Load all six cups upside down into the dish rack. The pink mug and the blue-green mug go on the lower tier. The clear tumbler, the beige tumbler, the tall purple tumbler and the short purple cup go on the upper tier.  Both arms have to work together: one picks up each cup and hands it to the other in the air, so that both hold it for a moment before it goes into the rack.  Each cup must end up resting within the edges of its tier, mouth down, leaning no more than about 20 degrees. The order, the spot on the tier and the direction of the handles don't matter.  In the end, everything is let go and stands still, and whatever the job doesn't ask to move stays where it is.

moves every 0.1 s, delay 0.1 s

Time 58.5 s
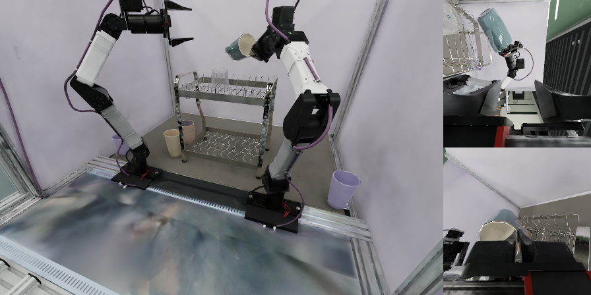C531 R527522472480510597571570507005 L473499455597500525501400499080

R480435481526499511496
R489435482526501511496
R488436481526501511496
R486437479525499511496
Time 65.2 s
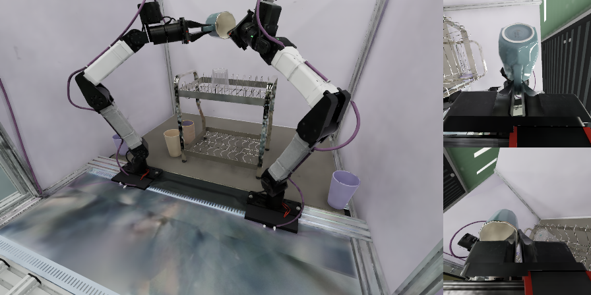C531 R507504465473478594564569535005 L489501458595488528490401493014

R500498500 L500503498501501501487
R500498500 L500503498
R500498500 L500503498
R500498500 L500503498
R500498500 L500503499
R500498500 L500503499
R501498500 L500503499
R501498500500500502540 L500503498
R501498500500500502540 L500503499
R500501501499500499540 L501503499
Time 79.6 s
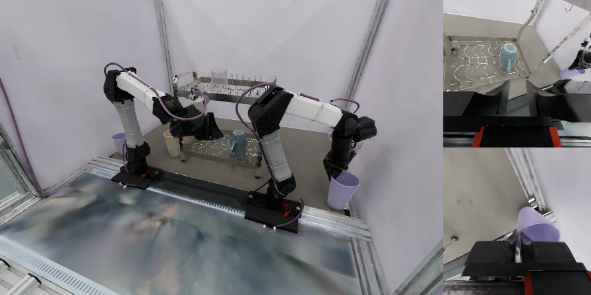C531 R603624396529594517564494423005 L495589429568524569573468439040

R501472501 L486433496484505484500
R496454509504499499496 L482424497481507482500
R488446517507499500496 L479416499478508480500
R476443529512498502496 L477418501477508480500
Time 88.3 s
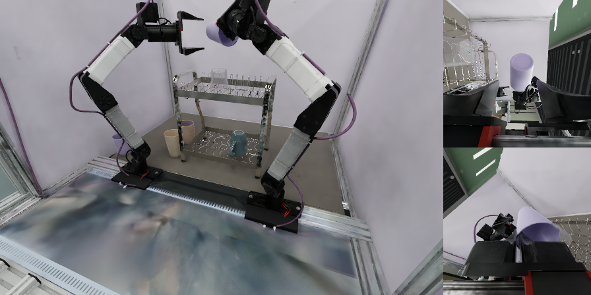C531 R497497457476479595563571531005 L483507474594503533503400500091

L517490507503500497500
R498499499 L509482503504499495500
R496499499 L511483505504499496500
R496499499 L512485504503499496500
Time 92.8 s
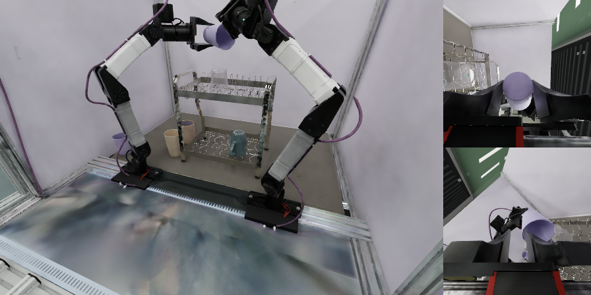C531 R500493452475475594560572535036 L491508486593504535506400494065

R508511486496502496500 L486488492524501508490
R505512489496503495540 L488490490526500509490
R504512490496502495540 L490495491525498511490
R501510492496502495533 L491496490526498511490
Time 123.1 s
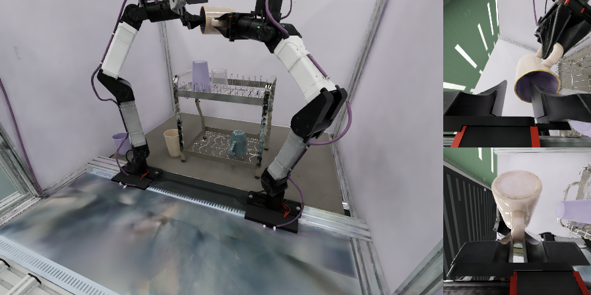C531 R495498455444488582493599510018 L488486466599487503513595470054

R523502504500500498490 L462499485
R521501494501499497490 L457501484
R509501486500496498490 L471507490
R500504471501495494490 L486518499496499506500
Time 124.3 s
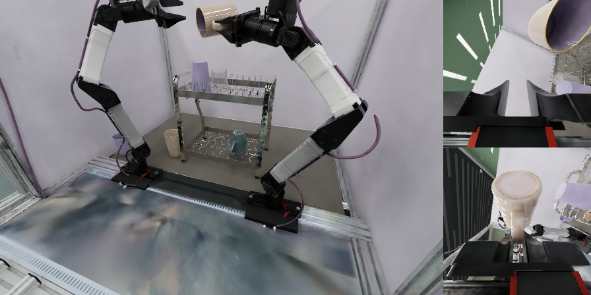C531 R495499433436485575505597523018 L466487465598486512517593467043

R483546497502514479490 L496544526481492510500
R484542496503514480490 L495543525481493510500
R484539494504513482490 L495544525481493510500
R490530499503512486490 L498539519484495508500
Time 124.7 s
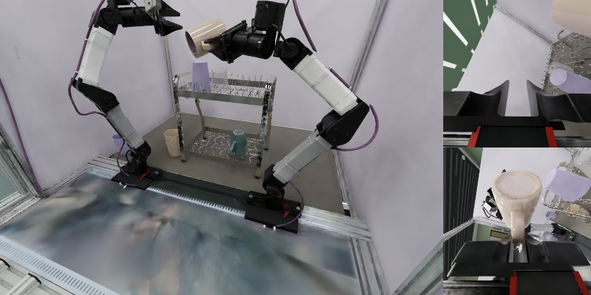C531 R487513425436496577525593526018 L461495473597495526516588456043

R491531498504512486490 L497540516484495508500
R489534496504512485490 L494540516483494507500
R484541490504511482490 L489542520482492508500
R485537491503508484490 L493537517484494507500
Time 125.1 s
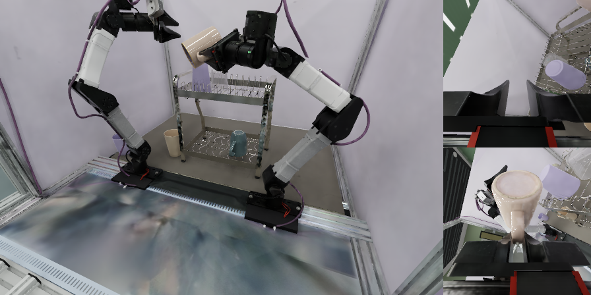C531 R483520422441498581534590527018 L457503478594502533517584448043

R487539493504509483490 L493539516484495507500
R485545494505509482490 L491541514483494507500
R482552490505509479490 L487546517481492507500
R484545490505507481490 L491540514483494506500
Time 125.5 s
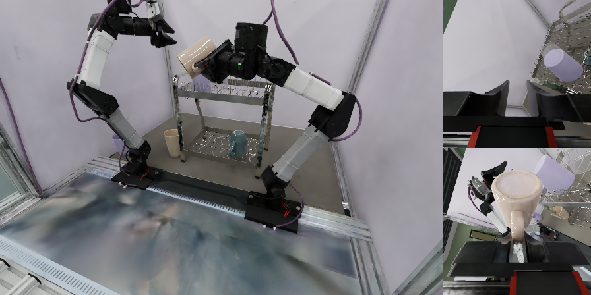C531 R480527418445500583542587528018 L453508481591507540519580443043

R485547492505507480490 L490541512483494506500
R487550494506508480490 L489541511483494505500
R488556493507508479490 L485545512481492505500
R491547495506508481490 L488540510483494505500
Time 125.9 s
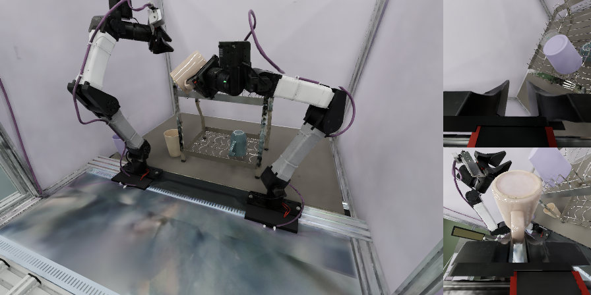C531 R473539414448504586554579529018 L448516485586516548522574436043

R491548497506508481490 L488540508483494504500
R492549499507508481490 L487542507483494504500
R493557499507509479490 L483547508481492505500
R495550499507507480490 L487539505483494504500
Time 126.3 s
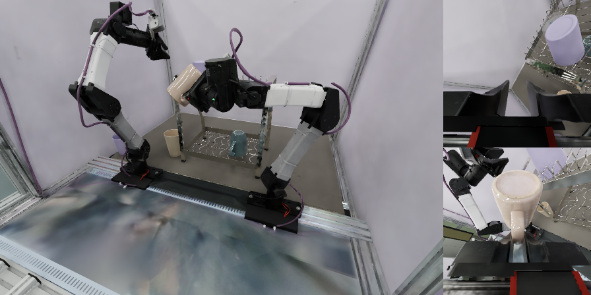C531 R470550413453506588563573528018 L443524488580524554526568431043

R496550501507507480490 L487539504483494504500
R499552504507508481490 L485542503483494503500
R500557507508510480490 L481548503481492504500
R501549507507509481490 L486541502484494503500
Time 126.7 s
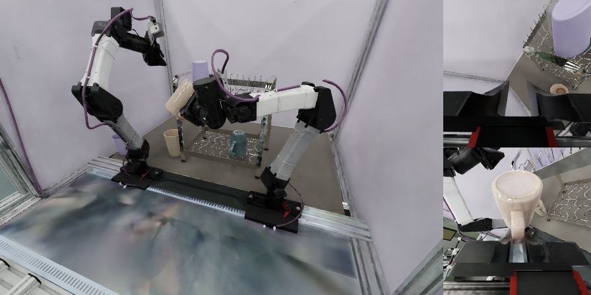C531 R466562412456508590571565529018 L437532490574532559532560427043

R503549510507509481490 L487539499485495503500
R507547515507511481490 L485540499485494503500
R509553520507513480490 L479545499483491504500
R510547517507512480490 L485539499485494503500
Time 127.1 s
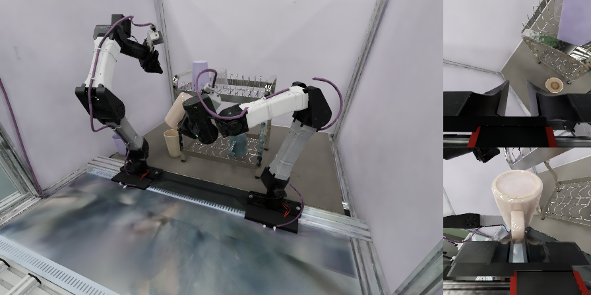C531 R464574412460509591578556528018 L431540490567540562538554425043

R513545521507512480490 L484539498484494503500
R518543527507513481490 L482540498484493503500
R521547533507515479490 L477545497482491503500
R519539528506513480490 L483539496485493503500
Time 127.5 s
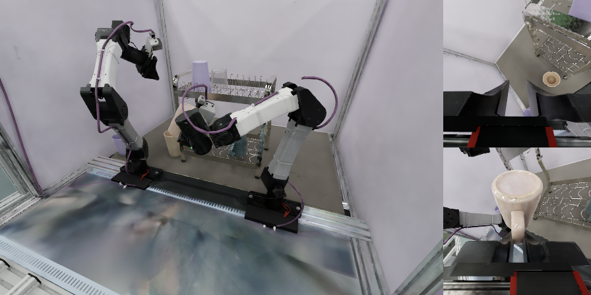C531 R464586418468511594585547524018 L426548491560548564544547424043

R520534529505514479490 L482539495484493503500
R523529533505515479490 L481540494484492503500
R527532541505517477490 L475546494482490503500
R524527531504513479490 L482539494485493502500
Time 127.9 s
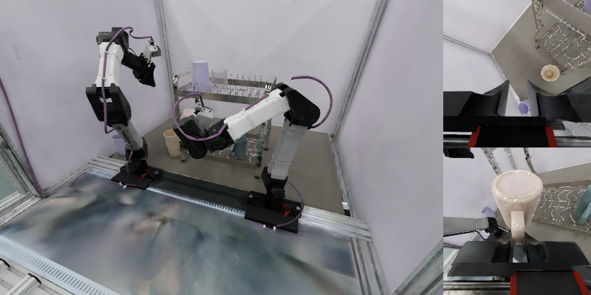C531 R466593426479512597591539515018 L420556491553555565551540424043

R526526531503513479490 L482538493485493502500
R526523532502513479490 L481537492485493502500
R529525540501515478490 L476543491482491502500
R527525533501513478490 L481537492484493502500
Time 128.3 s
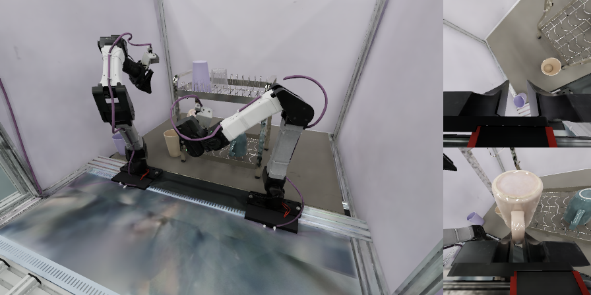C531 R470597437491512599595531505018 L413564490545563564558535426043

R526527529499510479490 L481537491484493501500
R525529528497509479490 L480539491483493501500
R528532534496510479490 L474544490481491501500
R526530529496509481490 L480538490483493500500
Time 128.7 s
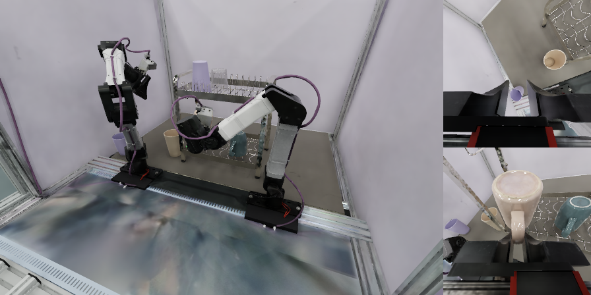C531 R475601447503512599597523494018 L407571490536570562564530429043

R526532525494507482490 L479539489482493500500
R526532523493505483490 L476541487482492500500
R527534525491505483490 L473544486481491500500
R528536522491505483490 L471547484480490499500
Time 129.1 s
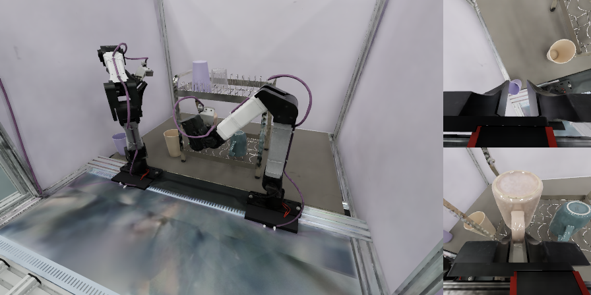C531 R481606457511514598598516487018 L399579489528577558571524434043

R524536515491504485490 L471546484480491499500
R521534509492502486490 L470546483480491499500
R518535505493502487490 L470546484481491499500
R516535502494502488490 L471546484482492500500
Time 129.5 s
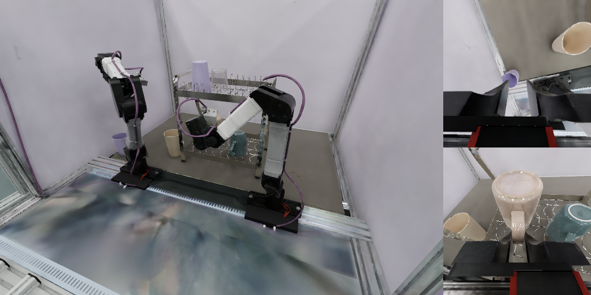C531 R485612463514519597598511484018 L389591486520585548579514441043

R513533499495502489490 L474543485484493500500
R512529498496502490490 L479537486486494499500
R512524498497502491490 L485532488490496499500
R513521498497503491490 L490530489491498498500
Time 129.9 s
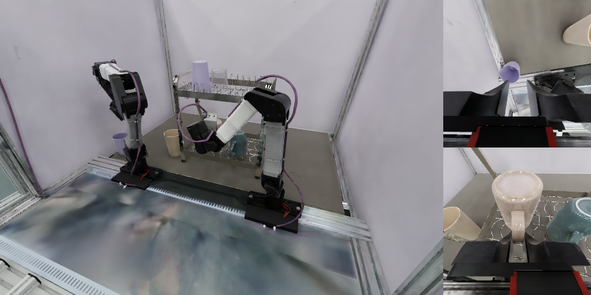C531 R486618463513520597598508485018 L380601483515591539585508447043

R513519498497503491490 L495529490492499497500
R514519498496503491490 L497526491492500497500
R514519497496503490490 L499524491493500497500
R515519497496504490490 L500522490493500496500
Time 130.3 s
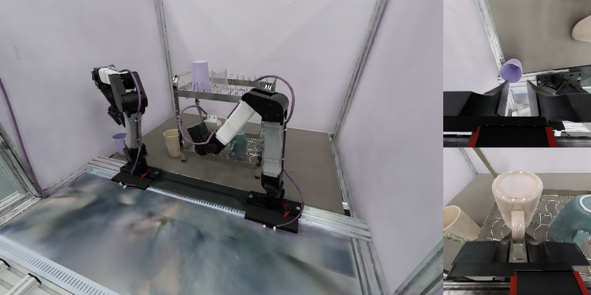C531 R485619463513520597598509485018 L377606483513592536586508449043

R515520497496504490490 L500521490493500496500
R515520497496504490490 L501521490493500495500
R515519497496504491490 L502521490493500495500
R515518497497504491490 L504520489494500495500
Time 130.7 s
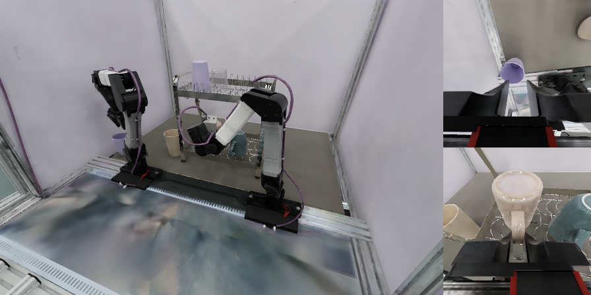C531 R485620463513520597599508485018 L375609483511593535587508451043

R515517497497504491490 L505517489494501495500
R515517497497504491490 L506514490494501495500
R515517497496504490490 L507512490494502495500
R515516497496504490490 L507512490494501495500
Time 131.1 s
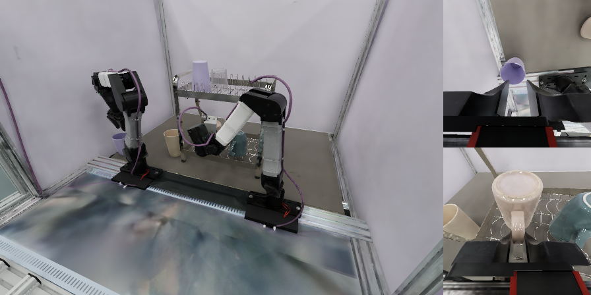C531 R485620463513520597598509485018 L374611482511593535587508451043

R515515497496504491490 L507512490494501495500
R514512497497503492490 L507511490495501495500
R512508498498503493490 L506507492496501496500
R509504498499503495490 L505503494497501497500
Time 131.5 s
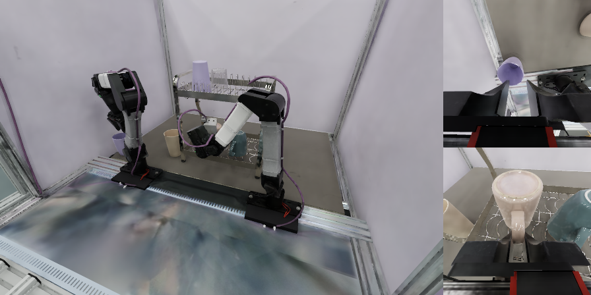C531 R487623463515522597599504484018 L375613481514594532587504450043

R506502499500502497490 L504501497
R503499500 L503500499
R501498500
hold
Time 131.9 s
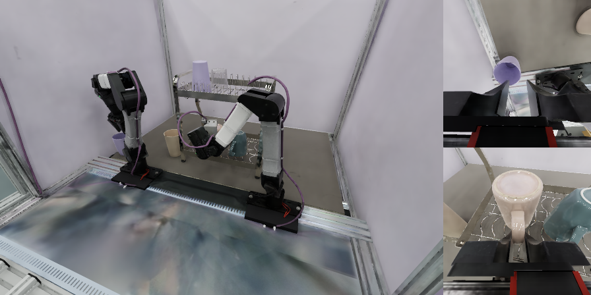C531 R489625463517522596598500483018 L376614480516594530586501450043

hold
hold
hold
R499499500500500500523 L499510501
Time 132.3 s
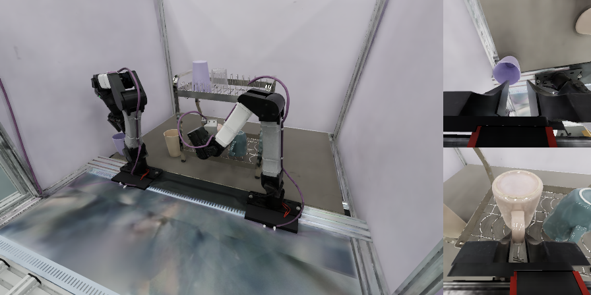C531 R489625463518522596598500482018 L376614480516594529586501450043

R499499500500500501523 L498520500502500500500
R499499500500500501522 L498532501
R497501500 L496537503503500502500
R494499490498497500500 L493530507504500503500
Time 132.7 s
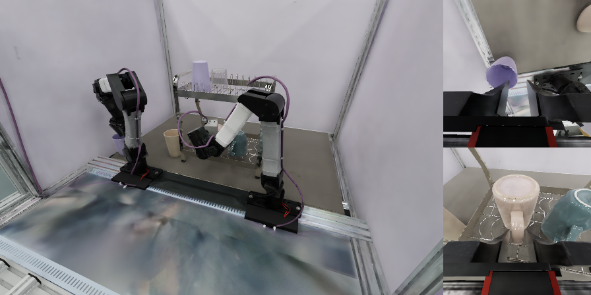C531 R490624463520520596598500480040 L377621478519595527586497450043

R492497481498497500500 L491524509505500504500
R490492470499497500500 L490513510506500504500
R487487462499497501500 L492507508505500504500
R486479463501496503500 L494502507504500503500
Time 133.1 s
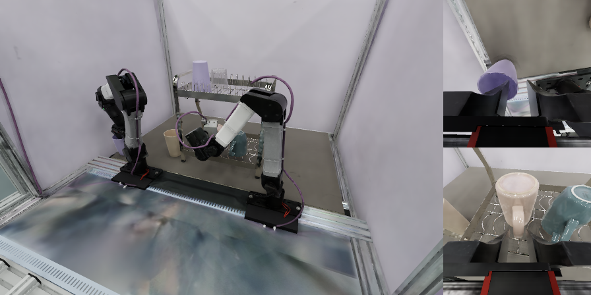C531 R488622458517520596598502482040 L377628478518594528586499450043

R488473465501494505500 L495501505503500502500
R492471467502493506500 L496501504
R493467470502493508500 L497501503502500501460
R492464473502492509500 L498501502502500501460
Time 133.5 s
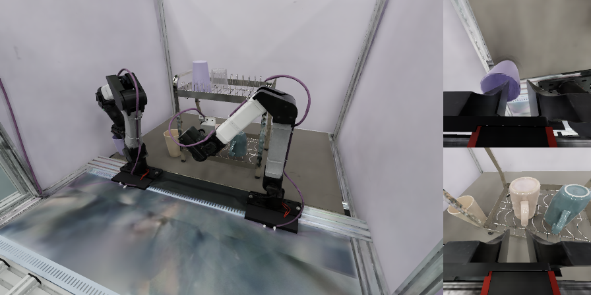C531 R482614447508519598599512489040 L376628479516594529586501450035

R492463475502492509500 L499500501501500500472
R494460478501492510500 L499500501501500500495
R495458480500492510500 L500499501501500500495
R495457481500491511500 L500499501501500500495
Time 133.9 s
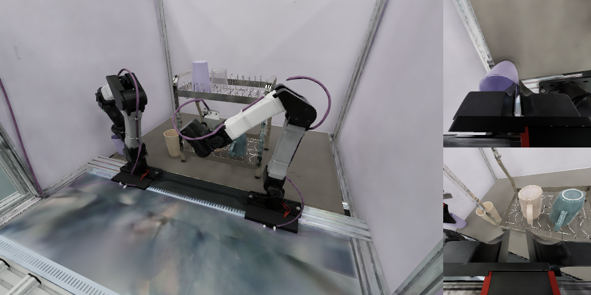C531 R480602440498517599596526498040 L376629479516594530586501450005

R497471487499493506500
R497473487498493505500
R495471488497492505500
R493463485497490507500
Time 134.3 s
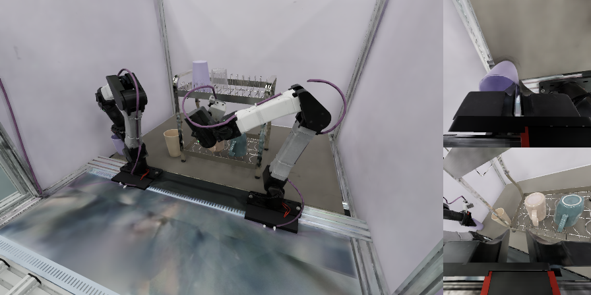C531 R480590437491514599592539502040 L375629479516594530587501450005

R494472487497491506500
R495464486496489508500 L500486501
R495458484494487510500 L501473501
R496444482493484514500 L510454503503500499495
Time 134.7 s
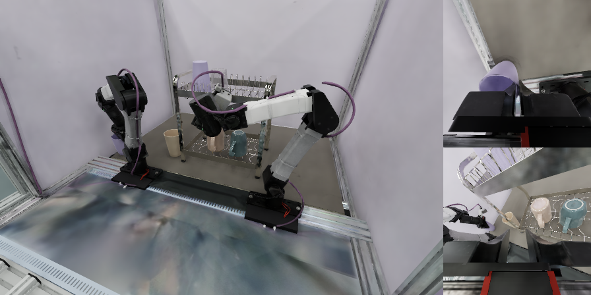C531 R480577434486513598586551506040 L376628479516594530586501450005

R500435482492484518500 L518438507506501498495
R504439484491483517500 L534432509509502495495
R505445485491483515500 L549433509510503490495
R506452489491483514500 L558436508510503486495
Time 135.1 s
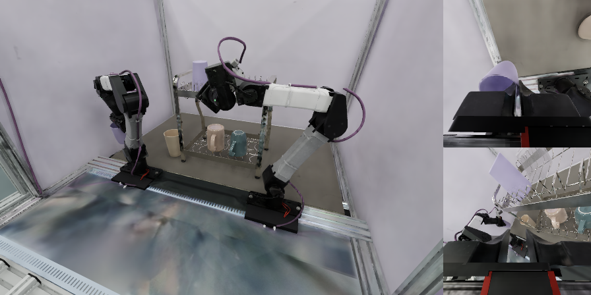C531 R483553432473511596569572511040 L378612483515591538585508448005

R507455492491483513500 L561437508511502484495
R510461499492485513540 L560436508512502483495
R510464503492485512540 L560436508513502483495
R506475503493486509540 L553442506512501484495
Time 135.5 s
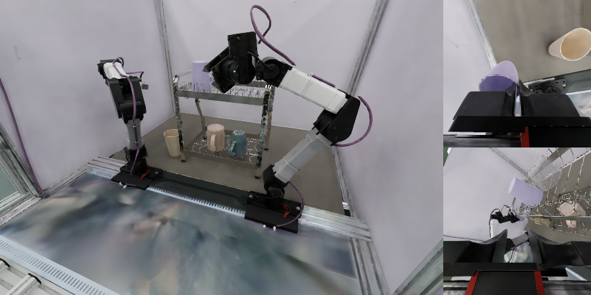C531 R490534433464509593551585511066 L394593487527583549582507443005

R501482501494485507514 L546449505510501485495
R496488499494485505509 L539454504509500486495
R491496496495485502500 L529464503506499488495
R492493495496486503500 L528463503507500489495
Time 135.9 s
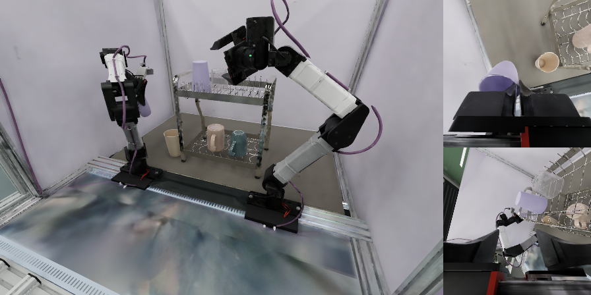C531 R497525437460507592539592509092 L407579489537573557580505441005

R493492496496486504500 L528460504508501489495
R496490499496488505500 L531453505511502489495
R495491497497488504500 L525459505510502491495
R492492497497488504500 L524458506511501491495
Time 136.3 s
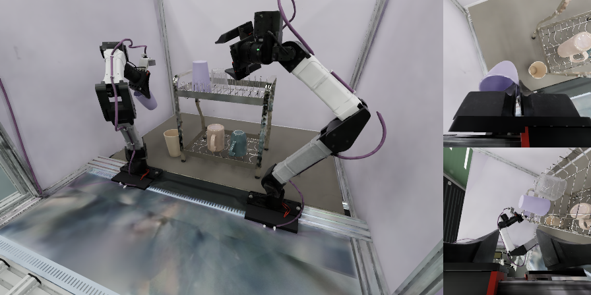C531 R500521439458506591533594509092 L414570489545566560579502439005

R490493498496487504500 L524455507511501491495
R492491502496488505500 L528449508513503490495
R490492500497488504500 L522454508512502491495
R488494498497488504500 L521454508513501491495
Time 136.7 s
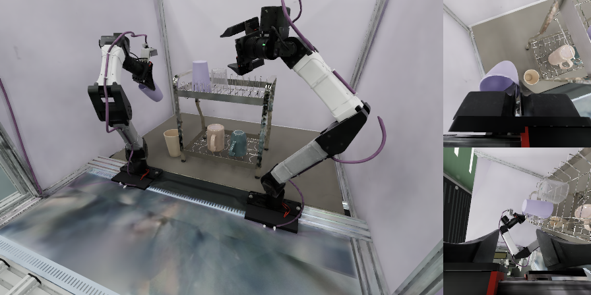C531 R504517442457504590527596508092 L422559489552557563577501436005

R488495498497487504500 L522453508512501490495
R492492500497489505500 L526447508514503489495
R492492499497489504500 L519452509513501491495
R489492498497488504500 L517453511513500491495
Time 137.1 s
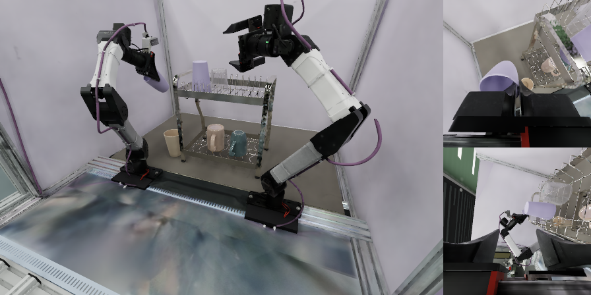C531 R505515445456503590522597507092 L429549489560547565573501432005

R489493499497488504500 L518452511512500491495
R490493502497489504500 L522446511514501490495
R489495500497489504500 L517452511513499491495
R489494499498489504500 L516452510513498490495
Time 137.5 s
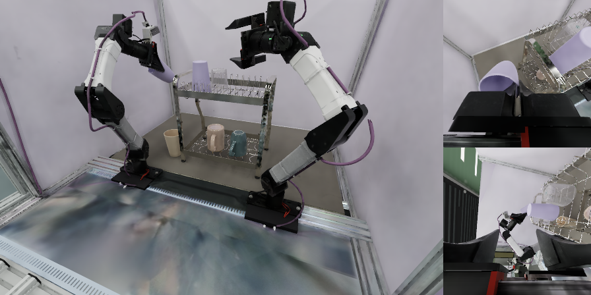C531 R506513447454503589518598506092 L436538489567537565569501428005

R491494499498489504500 L517450508514498489495
R494491500499490504500 L521443507515500488495
R492490499499491504500 L517449507514499489495
R491490498499490504500 L518449505514499487495
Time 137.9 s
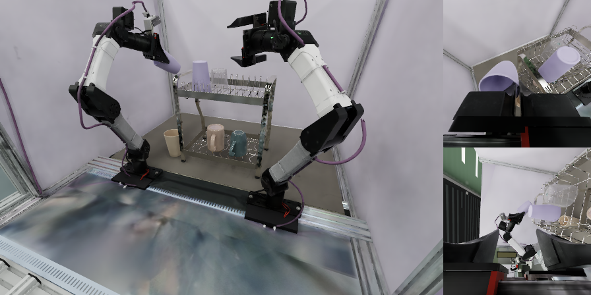C531 R508512449453503588514599504092 L442529489573526564566501425005

R491491500499490504500 L521451502513500486495
R494491503499491504500 L527447497514502484495
R492492500499491504500 L520452500513499486495
R491491500500490504500 L521452499513499485495
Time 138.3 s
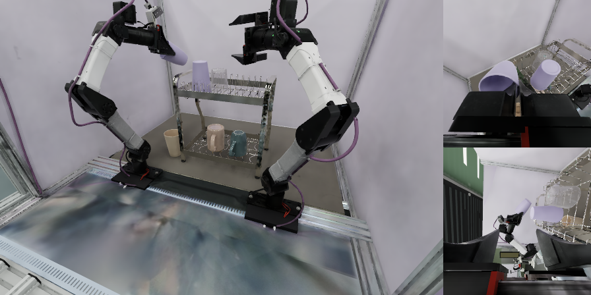C531 R509511452452503588511599503092 L451521486580516559559502419005

R492489500500490505500 L523452497512499483495
R494487503501491505500 L529450492512501481495
R493486500502491504500 L522457496510499483495
R492486500502490504500 L522463498508498483495
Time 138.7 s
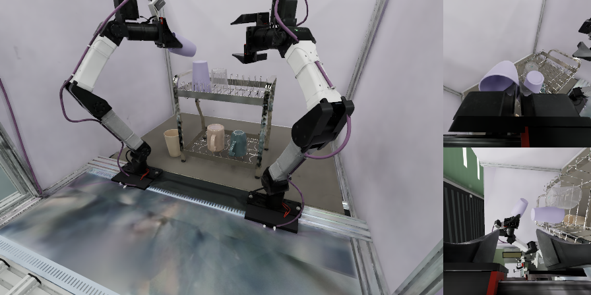C531 R510510455451503587508600501092 L460513480586503551551503414005

R494486501502490505500 L525468497507498483495
R496485503502491505500 L532468489507501482495
R494485500502491504500 L523468491506499484495
R493484497503490504500 L521468493506497483495
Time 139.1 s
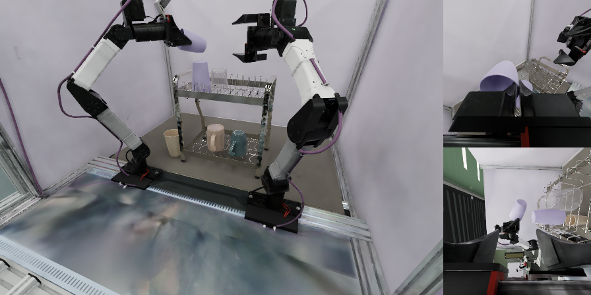C531 R511510459450504587505600498092 L470510474590494544544503410005

R493485497503490504500 L522469491505497482495
R496487499503491504500 L530474485505500482495
R494488499503491503500 L523476488504499485495
R492488496503492502500 L519475491504498484495
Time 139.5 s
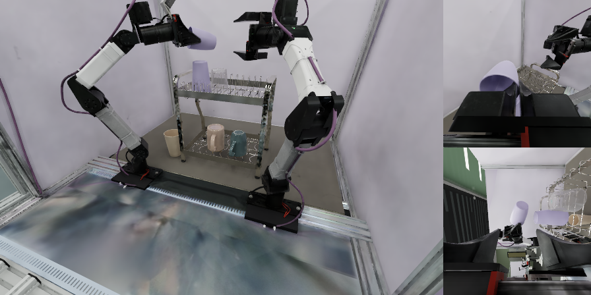C531 R512509460449503586502600498092 L479508467592486538538503408005

R491489494503492501500 L516476492503497484495
R491489492504492501500 L516479489502498485495
R491491493503492501500 L514479488502499486495
R491492494503493501500 L509478494501498487495
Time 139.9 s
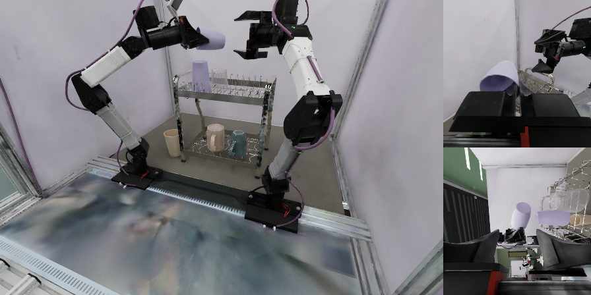C531 R512508460448502585501600498092 L487508462592479534535504406005

R493493495502494501500 L506481497500497488495
R495494496502496500500 L505483497500497490495
R497496497501497500500 L506485496500498491495
R498499498 L506486497500498491495
